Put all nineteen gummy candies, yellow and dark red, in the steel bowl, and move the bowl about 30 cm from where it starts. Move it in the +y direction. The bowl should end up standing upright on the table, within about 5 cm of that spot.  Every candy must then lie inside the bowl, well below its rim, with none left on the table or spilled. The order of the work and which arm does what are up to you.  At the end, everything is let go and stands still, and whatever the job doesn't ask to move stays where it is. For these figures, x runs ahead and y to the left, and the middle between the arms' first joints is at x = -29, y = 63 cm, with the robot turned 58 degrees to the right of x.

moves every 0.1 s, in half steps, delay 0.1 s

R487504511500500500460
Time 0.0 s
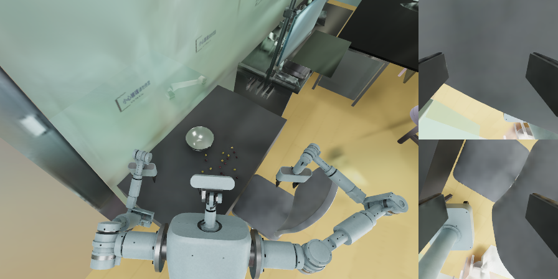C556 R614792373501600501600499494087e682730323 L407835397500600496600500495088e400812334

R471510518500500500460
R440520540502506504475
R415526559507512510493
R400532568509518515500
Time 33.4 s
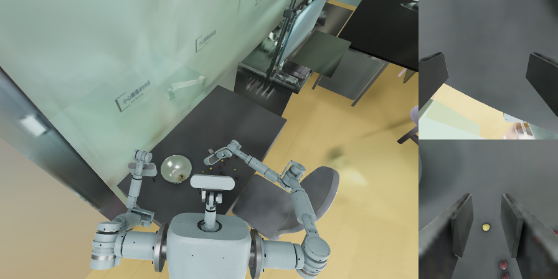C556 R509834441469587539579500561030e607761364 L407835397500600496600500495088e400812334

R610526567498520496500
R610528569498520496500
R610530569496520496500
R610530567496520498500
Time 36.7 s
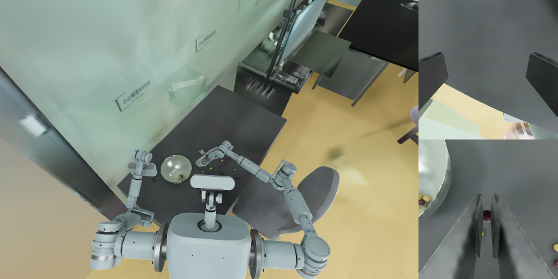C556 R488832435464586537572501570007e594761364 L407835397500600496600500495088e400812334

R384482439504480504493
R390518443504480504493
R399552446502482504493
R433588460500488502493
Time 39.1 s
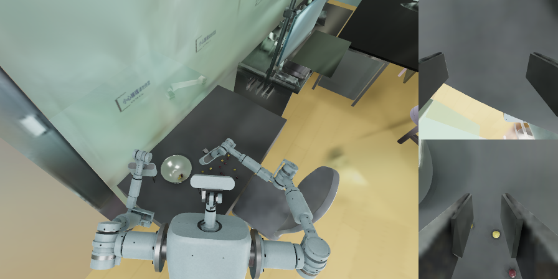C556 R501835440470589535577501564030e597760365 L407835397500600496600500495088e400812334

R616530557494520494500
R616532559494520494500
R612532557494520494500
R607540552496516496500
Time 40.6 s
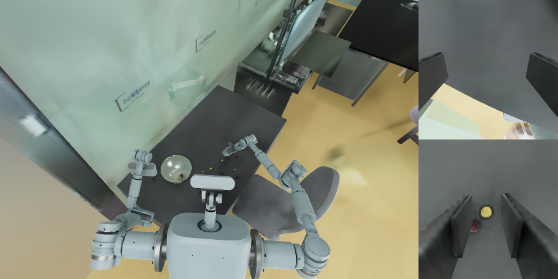C556 R544851462484593534589499545030e606761364 L407835397500600496600500495088e400812334

R498536498
R498524498
R500512500500498500470
R500504500500498500470
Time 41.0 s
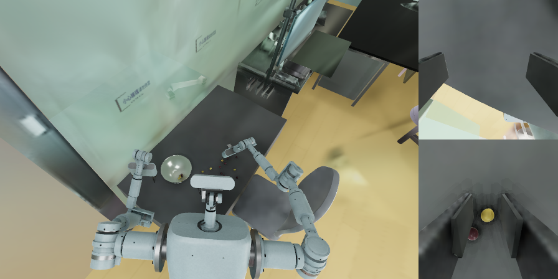C556 R543857462484592534589499545021e603764363 L407835397500600496600500495088e400812334

R494484496500500500487
R490466493500500500493
R458448475502494500492
R427436454502488502493
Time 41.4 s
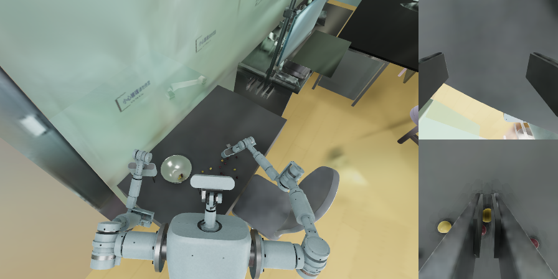C556 R540854460483593534589500546008e604763364 L407835397500600496600500495088e400812334

R404444442504480506492
R396452434506474506493
R389458429506474506492
R389462429506474506492
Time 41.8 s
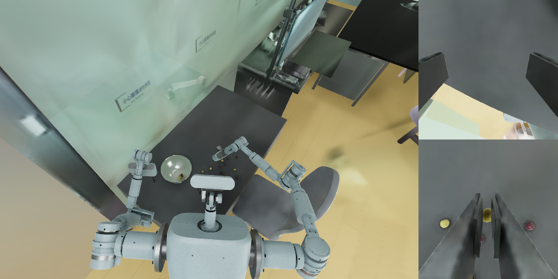C556 R519842447475591534581501559008e605762364 L407835397500600496600500495088e400812334

R387464427504474506492
R387464429504474506493
R385462427506474506492
R387462429506474506493
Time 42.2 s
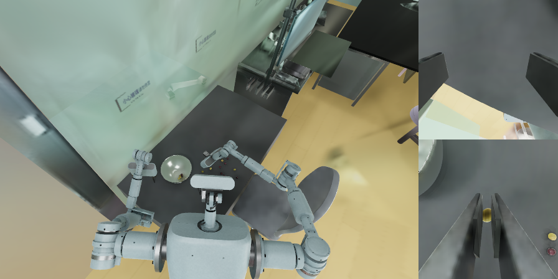C556 R495834432465588531568501573008e599762364 L407835397500600496600500495088e400812334

R383470429506472506493
R386480431506474506492
R384516439504476506493
R385550451504476506493
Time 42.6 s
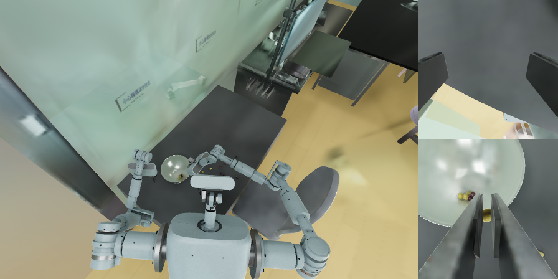C556 R470829418455585528552500585008e587762363 L407835397500600496600500495088e400812334

R412586469502482504493
R431604484500488502493
R460582494
R484552501
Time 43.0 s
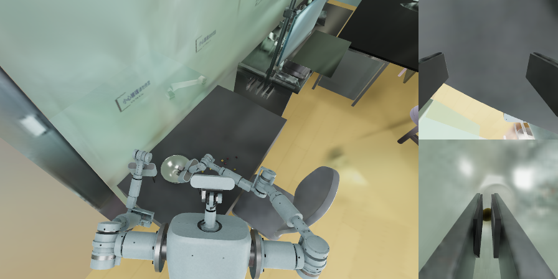C556 R454847413450583524541499591008e572769357 L407835397500600496600500495088e400812334

R492522500
R498506498
hold
hold
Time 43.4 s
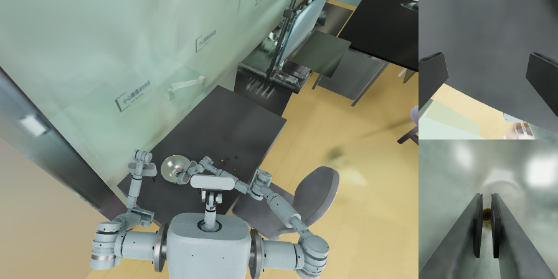C556 R452851414450583523542499591008e568771354 L407835397500600496600500495088e400812334

R506484498500500500523
R510468495500500500523
R530434500500504500512
R546408501500508498500
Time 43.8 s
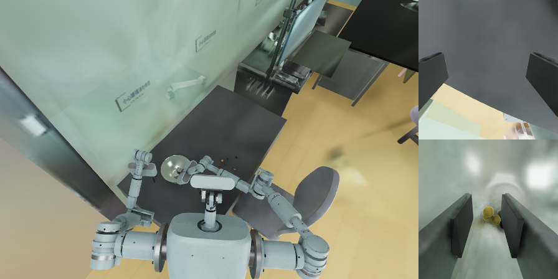C556 R453846412450584523542500591030e572769356 L407835397500600496600500495088e400812334

R575414519498514496500
R594424528496518494500
R611458549493524490500
R616488559493526490500
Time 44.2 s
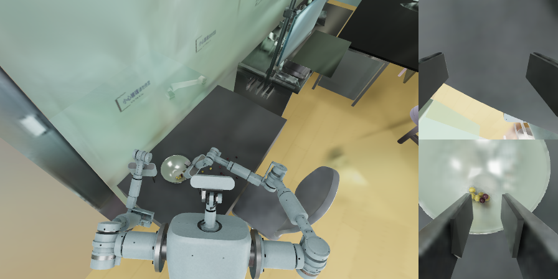C556 R470830416456586526552501585030e586762363 L407835397500600496600500495088e400812334

R618514565494526492500
R612526565494524492500
R612530563492526493500
R614530565491526491500
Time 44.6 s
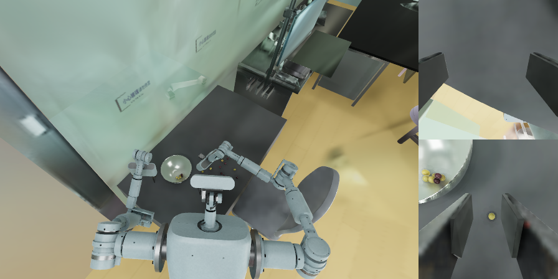C556 R495833428467590528568502574030e597760365 L407835397500600496600500495088e400812334

R614532565491526491500
R612532563492526493500
R614534563492526493500
R610534561493526490500
